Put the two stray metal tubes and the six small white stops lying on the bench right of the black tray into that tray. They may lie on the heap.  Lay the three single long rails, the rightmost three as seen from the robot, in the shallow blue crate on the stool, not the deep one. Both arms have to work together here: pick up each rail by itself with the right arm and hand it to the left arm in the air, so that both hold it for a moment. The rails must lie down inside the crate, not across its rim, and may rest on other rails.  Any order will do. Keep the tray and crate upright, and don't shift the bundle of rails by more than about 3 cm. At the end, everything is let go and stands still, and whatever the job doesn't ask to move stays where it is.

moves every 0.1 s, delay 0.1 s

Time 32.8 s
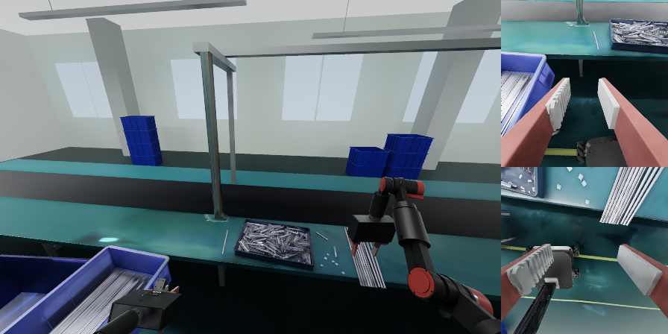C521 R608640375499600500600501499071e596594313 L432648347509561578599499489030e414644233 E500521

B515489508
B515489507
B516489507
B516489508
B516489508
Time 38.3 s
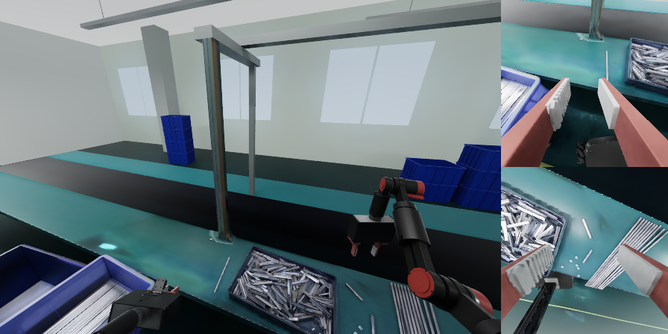C521 R610640378499600500600501501071e598594316 L434648348508561579600499490030e417644234 E500521

B516488508
B515489508
B515489508
B515489508
B515489508
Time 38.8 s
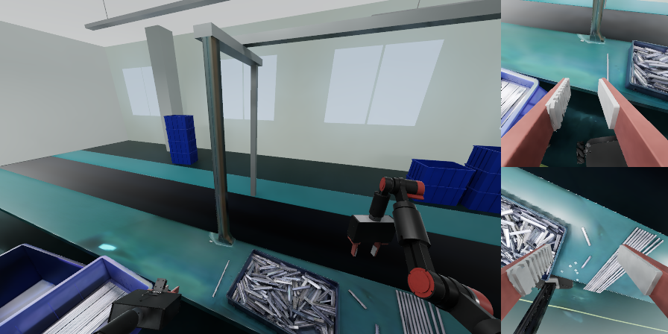C521 R611640377499600500600501500071e599594315 L435648348509561578599499490030e417644234 E500521

B516489508
B516488508
B516489508
B515489508
B515489508
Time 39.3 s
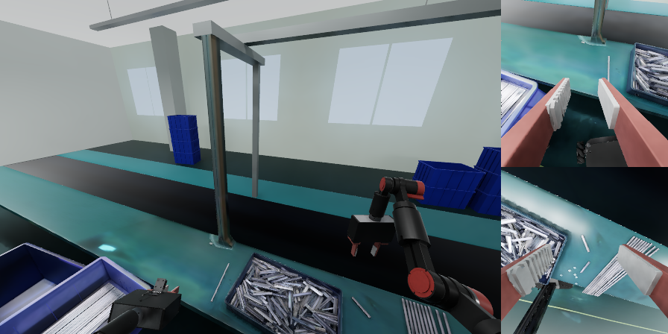C521 R613641375499600500600501500071e601595313 L437649347509561578599499489030e419645233 E500521

B515489508
B511492505
B507494503
hold
hold
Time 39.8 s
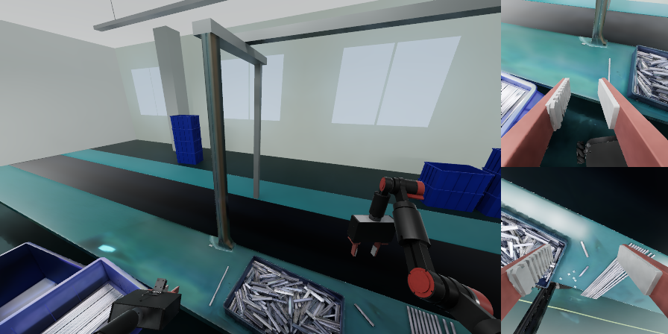C521 R612641377499600500600501500071e600595314 L436649348509561578599499490030e418645234 E499525

hold
hold
E472668
E472668
E489623
E499553
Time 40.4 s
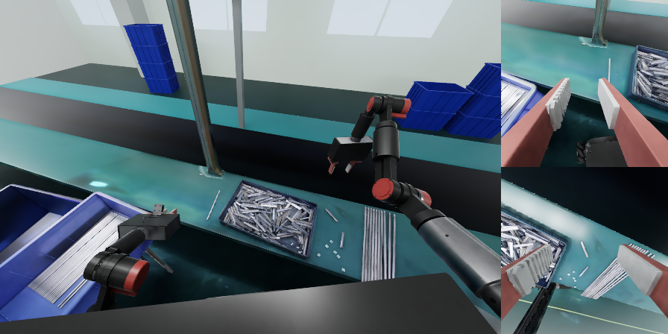C544 R597634382499600500600501509071e591588319 L425642337501561579600499499030e418638221 E495546

E500510
hold
hold
R501507499e502506497
R505525495501497500500e506521491
R509547488501492499500e511538481
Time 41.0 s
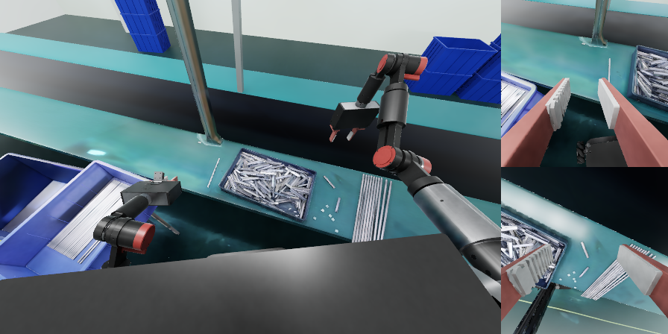C554 R594637380499600500599501511071e590592314 L422640336501561579600499499030e415636220 E494554

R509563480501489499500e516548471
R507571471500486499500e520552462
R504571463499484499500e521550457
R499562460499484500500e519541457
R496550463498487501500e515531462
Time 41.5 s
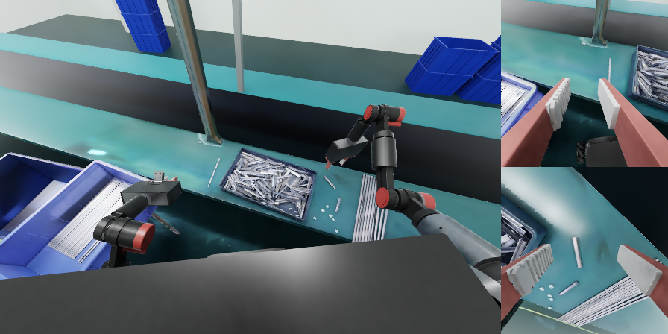C554 R596672364500600501593500537071e598613298 L422640336501561579600499499030e415636220 E494554

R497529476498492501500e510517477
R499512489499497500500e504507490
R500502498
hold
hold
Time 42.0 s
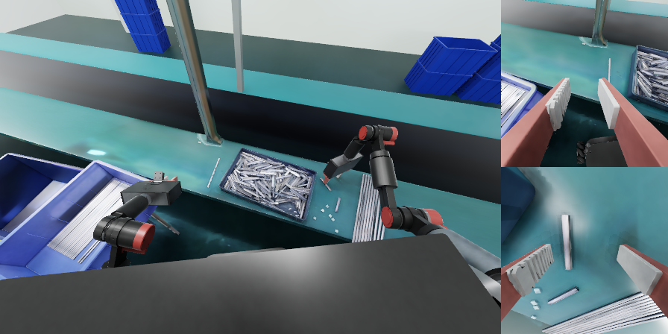C554 R596679358499600499590501544071e601620290 L422640336501561579600499499030e415636220 E494554

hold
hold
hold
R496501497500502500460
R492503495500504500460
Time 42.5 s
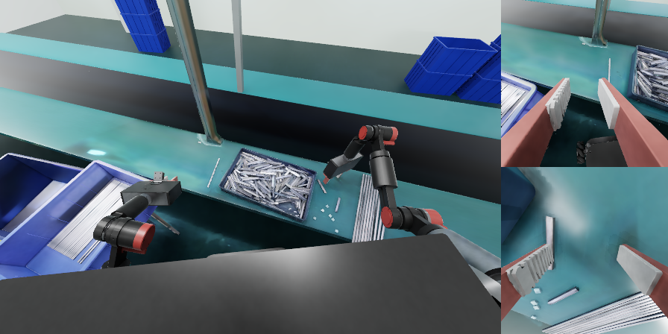C554 R596679358500600500591501542061e600621290 L422640336501561579600499499030e415636220 E494554

R492503495500503500461
R492503496500503500474
R493502496500504500486
R494502496500503500495
R495502496500502500500
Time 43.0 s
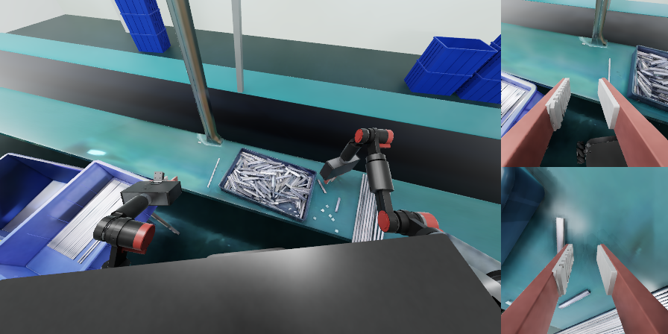C554 R592681355500600500593500536024e598622288 L422640336501561579600499499030e415636220 E494554

R495502497500502500500
R495502497500503500500
R496501497
R496501498500502500500
R496501498
